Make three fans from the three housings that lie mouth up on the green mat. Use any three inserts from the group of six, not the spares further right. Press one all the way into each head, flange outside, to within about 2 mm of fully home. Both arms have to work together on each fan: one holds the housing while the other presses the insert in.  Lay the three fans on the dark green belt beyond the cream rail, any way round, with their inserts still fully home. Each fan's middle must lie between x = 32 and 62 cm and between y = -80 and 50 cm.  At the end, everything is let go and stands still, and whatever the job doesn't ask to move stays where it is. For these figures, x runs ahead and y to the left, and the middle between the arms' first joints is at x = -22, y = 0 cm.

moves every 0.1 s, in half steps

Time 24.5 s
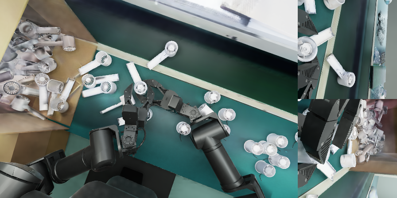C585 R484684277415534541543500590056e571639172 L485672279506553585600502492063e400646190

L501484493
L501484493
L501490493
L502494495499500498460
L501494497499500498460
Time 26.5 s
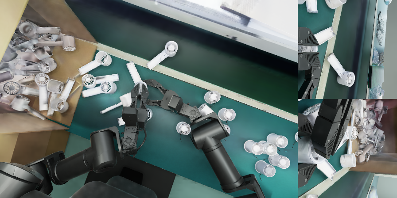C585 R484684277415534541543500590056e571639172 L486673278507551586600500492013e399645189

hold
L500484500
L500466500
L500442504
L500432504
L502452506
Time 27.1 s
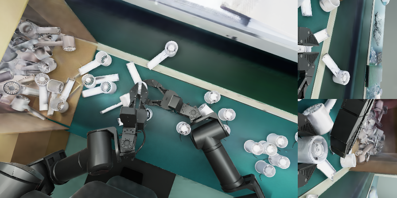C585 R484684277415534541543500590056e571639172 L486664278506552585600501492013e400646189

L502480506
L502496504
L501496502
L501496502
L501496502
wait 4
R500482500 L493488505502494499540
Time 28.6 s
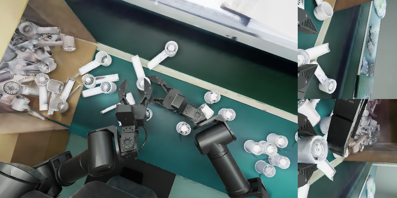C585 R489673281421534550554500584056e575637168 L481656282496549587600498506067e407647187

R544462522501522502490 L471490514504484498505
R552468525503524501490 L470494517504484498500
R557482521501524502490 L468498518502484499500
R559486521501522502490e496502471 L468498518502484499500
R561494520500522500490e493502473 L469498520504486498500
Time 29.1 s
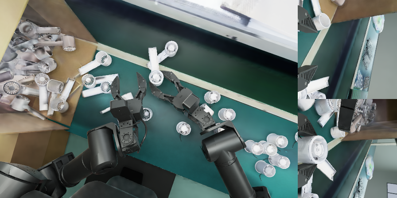C585 R502668287432534566570500572056e576636162 L473654286485546587598497519070e410648186

R561494522501522502490 L470498522504486498500
R559494521501522502490 L469498520504486498500e516500491
R561494522501522502490 L469498520504484498500e517500493
R558494523501522502490 L468504518502484499500
R559496527501524502490 L469504520502486499500
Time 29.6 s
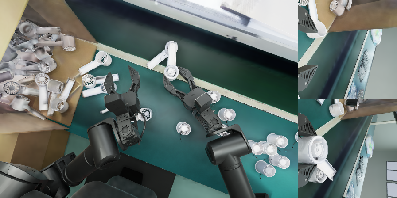C585 R518667293447533578582500557056e575636158 L466653291474544586595494532070e413648185

R554496534501524502490 L469502520504486498500
R551498539501524502490 L469502520504486498500
R544498547501524502490 L469504520504484498500
R540496553501524502490 L469504520504484498500
R532492560501522502490 L471506519504484498500
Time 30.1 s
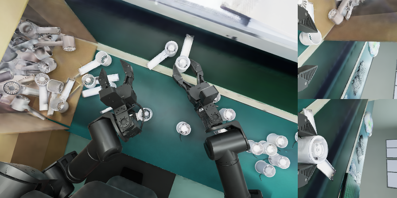C585 R529668303464533587592501538056e570640161 L458654296464542583590492544071e416649186

R527492563501522502490e455524541 L469508520504484500500
R523494564503522501490e449524544 L471512519504484500500
R523498564503524501490 L471514519504484498500e507506521
R531510556501524502490 L473516518504482498500e508506523
R528518551501522502490 L474518520504484500500
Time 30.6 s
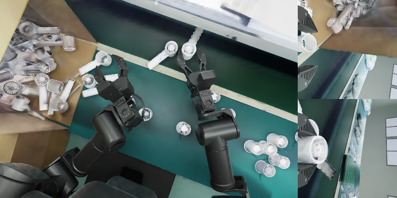C585 R536670317482533593598501518056e560644170 L451657301452540578582489556071e419650189

R530532539501520502490 L478524516504484498500
R525534528501516502490 L482526510504486498500
R515528515501510502490 L490520507502490499500
R507522510e507496512 L492518506500492500500
R503522507e514494512 L493514505502492499500e499504518
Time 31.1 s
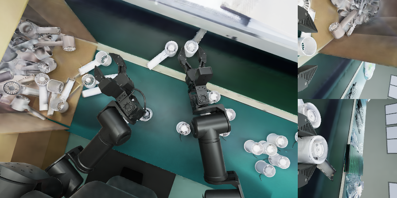C585 R540678322491532594600502509056e555645175 L448662303445539574576486564071e423651191

R507524506500502500490 L494516502502494499500e495504519
R506518504 L497512503501496502500
R502510506 L499510503
R502508504 L499510503502496499500
R500506504e515494509 L496512502
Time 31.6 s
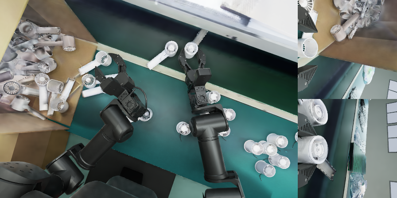C585 R541683322492533594600502508056e556645176 L447665303442539572573485567071e423651194

R499508503e517494508 L494512502502496499500
R503508503 L494512502502494499500
R502506504 L495512504500494500500
R502500504 L497506503e498502512
Le493502509
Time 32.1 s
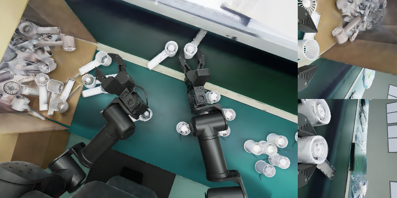C585 R541685322492533594600502508056e557644177 L446667304439539569570485570071e424651195

hold
hold
hold
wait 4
R501498502502500499518 L495510509
R500498500502500499518 L487520516
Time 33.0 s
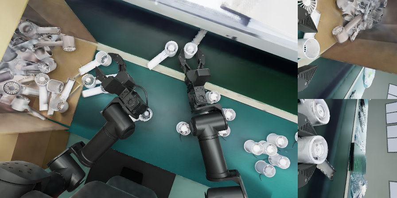C585 R541685322492532594600502508062e558644177 L446668305440539570571485569071e424651196

R500502500500500500516 L480524524
R500502500500500500507 L478526525
R501490491 L479526527
R503480481e526494485 L480526524
R506474473497502499500e529494477 L483522520e484502524
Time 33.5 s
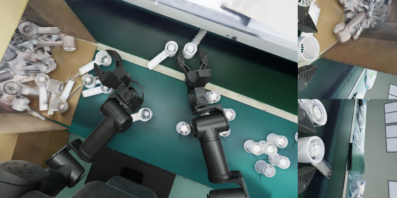C585 R541682320492532594600502507073e559644175 L441675311440539570571485569071e423652199

R507478471497504499500 L484520518e484502524
R506478469498508501500 L492508512503500501460
R513488464496510500500 L498502505503500501460
R512490462496512502500 L499498503501500502460
R514490461494514502500 L500498500500500500460
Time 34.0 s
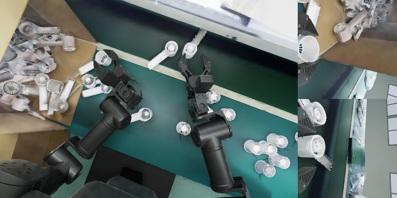C585 R544677313500535594600502499073e561644168 L440677313439538570571485569057e421652201

R514494461494514502500 L500480500500500500460
R517492462494514502500 L500462500500500500460
R516498461494514501500 L500446500
R516496461494516501500 L502440499
R514496461494516502500 L512442493502508499490
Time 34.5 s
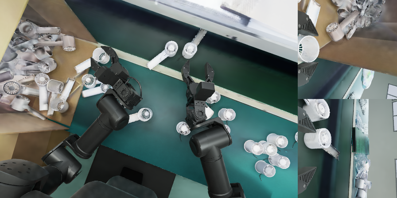C585 R548675304512539591599503485073e559644162 L440666312440538570571485569057e419652201

R513496464495516504500 L522444491502514499490
R515498463494516502500 L537466480500522500490
R514498461493516503500 L547482473500526500490e481494465
R512498462493516503490 L554498468498530501490e480492458
R515496463494516502490 L553500466498528501490
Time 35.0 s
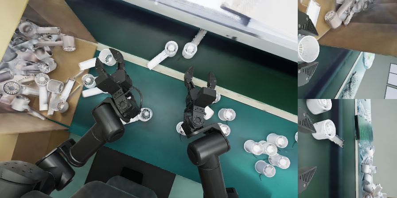C585 R551674295524545586596504471069e555645157 L451660307456538582584484552057e414650196

R514498461494516502492 L553500466500528500490
R514498461494518502500 L554500468500530500490
R512498462494518502500 L554502468498530501490
R512498462493516503500e493500488 L554502468498530501490
R515498463493516503500e500498489 L554502468500530500490
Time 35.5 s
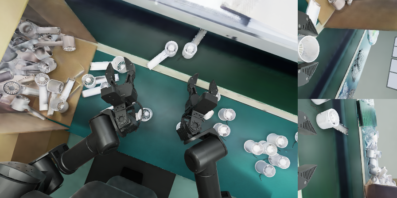C585 R555673286536550579590504457064e551646153 L465659300479537590595485528057e405648193

R517496464494516502500 L553502466500530500490
R515498463494516502500 L553502466498530501490
R514498461494516502500 L554502468498530501490
R514498461494516502500 L554500468500528500490e477490497
R514498461494518502500e501498493 L554502468500528500490e478490499
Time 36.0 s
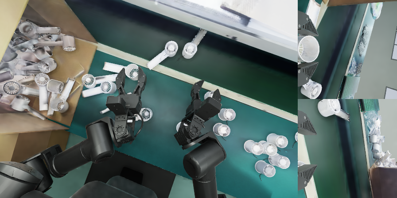C585 R559672277546554570583503444064e548646151 L479660293504537593599484503057e397646194

R514498461494518502500e507498497 L554506468498530501490
R514494466494514501500 L552508469498530501490
R514494466494516502500 L550512470500530500490
R514496466494516502500 L546518471500528500490
R508500477496510502500e504498498 L528514484500518500490
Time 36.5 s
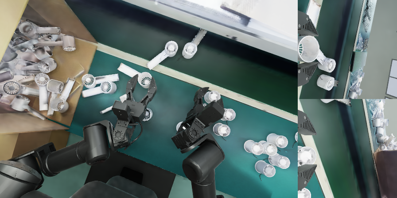C585 R562671268554558561574501433064e546646150 L492663286527538589596484478057e392643196

R506500482496508502500e511498500 L516520491500510500490
R508498483498508501500 L513526494500508500490
R509498485498506501500 L512528493501508502490
R507498486498506501500 L509522496501508502490
R504500489 L506518498
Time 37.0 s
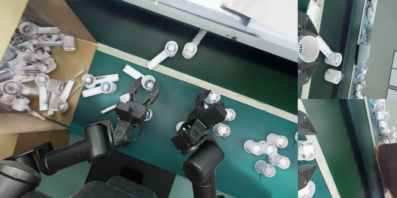C585 R564671265557560557570500429064e547646150 L495668284533538586594485471057e390643197

R500500496 L500514500e504500489
L500512500e507502486
L498514501
L498514501
L500514500
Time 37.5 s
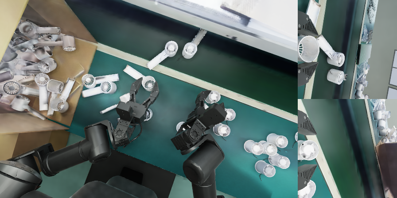C585 R564671265557560556570500429064e547646150 L495671284533538586594485470057e391643196

L499510498
L499504498
hold
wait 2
R503514503 L501508497
R508530508 L502518499
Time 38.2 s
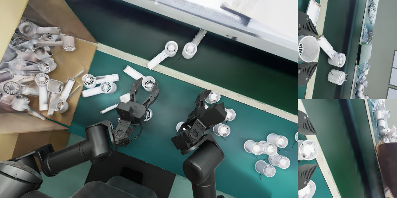C585 R564672265557560556570501428064e547646150 L495673284533538586594485470057e391643196

R511540511 L501524497497500499490
R514542512 L499522498
R514534513 L500512500497500499518
R514526513 L500506500499500498518
R510512509500500500460e524498509 L500500500500500500517
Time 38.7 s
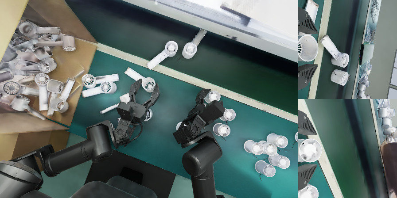C585 R567681267557560556570500428059e547646150 L495676284534538586594484470069e391643195

R506504504500500500460e527496506 L498502501500498500508
R503498503501500497460 L496486495
R501500502499500498460 L492470491
R506484508501500502460 L494460485494500492500
R512468517502498504460 L497460484488500483500
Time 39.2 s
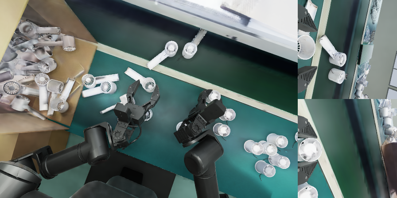C585 R567680268556561556570501429049e550646151 L494671282535540585593479472074e390642194

R499456518511500515490 L500466485487500480500
R482456514516500528490 L505474487485500476500
R468468507517498534490 L506480489483498477500
R466476502517498534490e503494472 L507482491483498477500
R464482498518500536490e506492469 L509482492485498474500
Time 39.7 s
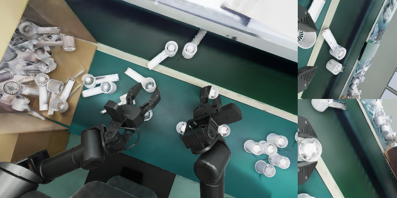C585 R561672271538566565567528432049e550645149 L496665278544543579587456476074e388640190

R464482498517498534490 L508484492485498474500e505494472
R464484498517498534490 L507486491483498475500e505494472
R464484498517498534490 L505486491483498475500
R463486496517500534490e502488464 L508486492483498477500
R463486496517500534490e505486465 L508486492483498477500
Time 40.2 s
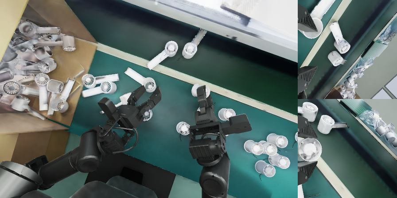C585 R551667272516563576555558440049e549643140 L499662275553544573574435486074e389639185

R462486497515498535490 L509484492485498474500
R463486496515498535490 L508486492485498474500
R466484497517498534490 L508488492483498475500
R463488496515498535490 L508486492483498477500
R463488496515500535490e504486470 L508484492485498476500
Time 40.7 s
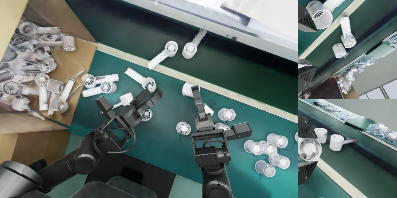C585 R540663272495553585534581452049e547640133 L502658273562541567557418497074e389638182

R464486498515500535490e507484471 L508484492485498474500
R461490495514498533490 L508486492483498475500
R463490494514498533490 L508486492483498477500
R463492496515498535490 L508486492485500476500
R466492497514498533490e504488483 L508488492485500476500
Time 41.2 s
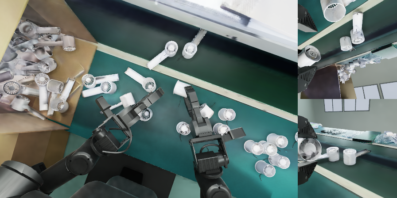C585 R530657272479535592507594466049e546637127 L505654270571535561537408511074e389637179

R479500496507500521490e513492490 L503492497490498487500e504498489
R481502497504498515490 L503494497492498491500
R478496499508498518490 L505492496492500486500
R480498498507498517490 L505492496493500488500
R483500496504500514490 L501496497494498492500
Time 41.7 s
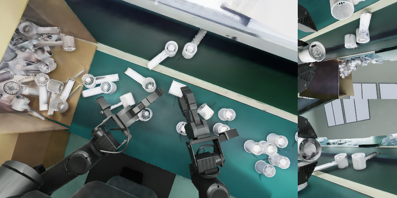C585 R525656272474525593492596472049e547636125 L506653269574532559527405517074e390637178

R490500498502500510490 L502498499495498493500
R488500498504500509490e514496498 L502498499495500493500
R488500498504498509490e519496498 L503496497494500492500
R486502497502498510490 L503494497494500492500
R487498499504498509490 L503496497494500492500
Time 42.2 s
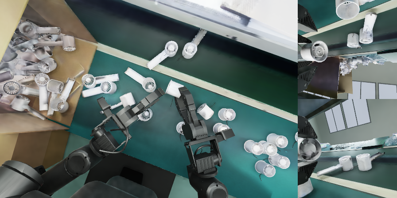C585 R523655271471519594484596476049e548635124 L507652268576529558520405522074e390636177

R489500500503500507490 L500496500495498493500
R496504500
R497504499e509498501 Le495502509
Re511498500 Le494502511
hold
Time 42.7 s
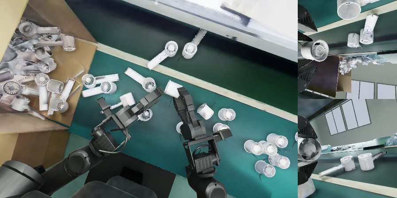C585 R522655271471518594482595476049e548635124 L507651268576529558518405524074e390637178

hold
hold
L512502512500502500500
L521506524
L525508533503502501500
L527510537500502500500
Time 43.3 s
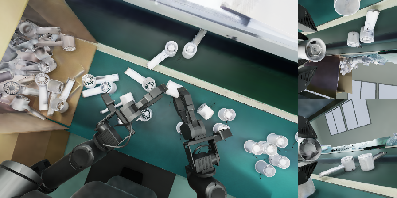C585 R522655271471517594482596477049e548635124 L511653272577529556518405524074e393640182

L524508531500502500500
L519506529
L509504516500502500460e501508528
L502500506500500500460e492502521
L500500500501500502460
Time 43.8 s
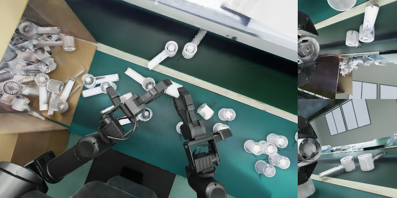C585 R522655271471517594482596477049e549635124 L514654277578529556519405524057e395643188

Re512498502 L502500499502500499460
R500500500500498500525e512498502 L502500499502502499460
R499500498500498500525 L500500500500500500460
R507498482500500500523 L486498504502500506490
R518496466500500500510 L473496509504500509490
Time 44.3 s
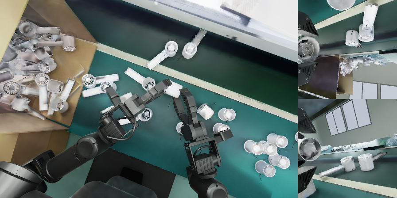C585 R523654269471517594482596477072e551634123 L512653277577530556521405523057e394643189

R522500456504492489500 L469500504507500517490
R526506454511484480500 L474500500509500520490
R524514464515480474500 L479500496509500522490
R520522476514478472500 L480500493509500522490
R511520489514478472500 L483502490509500522490
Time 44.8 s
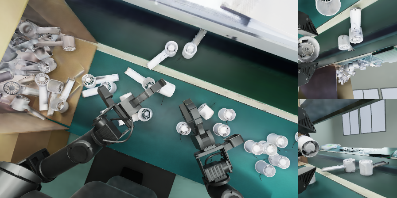C585 R527656261459513590502599487073e563626119 L506653277570540559539409515057e390641190

R506518498516478471500 L485502491508500523490
R495514504518478471500 L487502490508500523490
R489512509516478471500 L488498492509500522490
R481508512517476473500 L486498493509500522490
R480508515519476472500 L486498493509502522490
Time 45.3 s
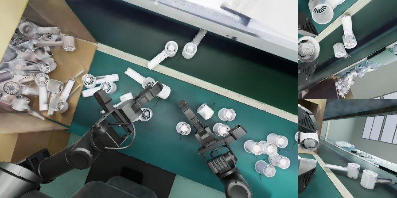C585 R524660262445512583528596505073e573626127 L502654276560549563557418509057e390641190

R480510515519478472500 L486498493509502522490
R478508516517478473500 L486498493509500522490
R477508517516476471500 L487498495509500522490
R478506516518476471500 L489498496509500522490
R478508516517478473500e514510542 L488496498512500523490
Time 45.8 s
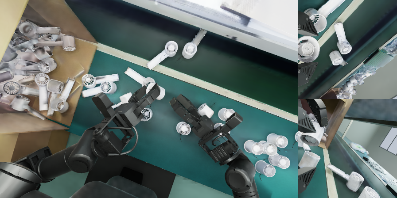C585 R519663266433515572548583527073e578628137 L498654275549555568573432502057e390642192

R478510516517478473500e511512541 L488496498509502522490
R479506518518478475500 L488498498509502522490
R479504518518476475500 L486496504511500521490
R478508516519476472500 L488498503509500522490
R478508516518478471500 L489498505510500524490
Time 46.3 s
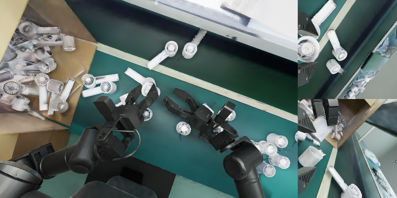C585 R513665270424523561559564549073e581630147 L494653275537558573586449497057e391643196

R478508514517478473500 L491496508509502522490
R478506514517476473500 L491496510509502522490
R480510515517476473500 L490496513511500521490e519510505
R478508516519476472500 L489498511511500521490e524510496
R478508514516478471500 L488500512508498523490
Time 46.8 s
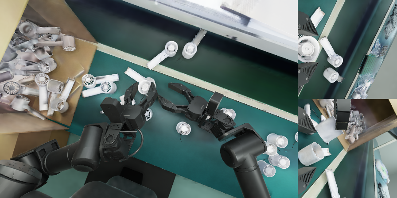C585 R508669273420534549560540569073e584630158 L491653277525558577594468493057e395645198

R478506514517476473500 L487498514508498525490
R476504515519476472500 L491494515511500521490
R478506516518478475500 L492498512510500519490e528508484
R483502507509486485500 L494500507506500513490e528508468
R490502507508488488500 L493504505502500510490
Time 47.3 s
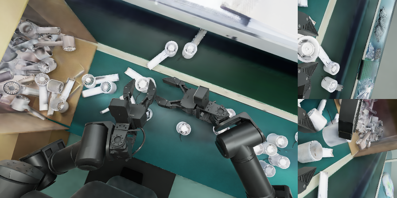C585 R503670276420545541553519583073e585629168 L489652280516556582598484492057e401647198

R490506507509488485500 L492502508504500514490
R488504507510488487500 L492500508506500513490e520506487
R489502505506490489500 L496498506504500509490e523504477
R491504504506490489500 L493504503502498510490
R489502505508488488500 L492500508506498513490
